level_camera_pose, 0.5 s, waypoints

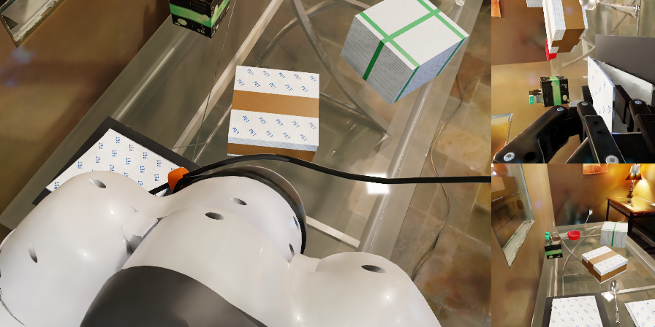R -179 718 222, 53 25 81, -14 97 -20, 28. Camera 801, 5 89 45, 100 -6 0
R455680306553525581486597480028

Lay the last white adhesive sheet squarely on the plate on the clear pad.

R456682306548549573474587459028
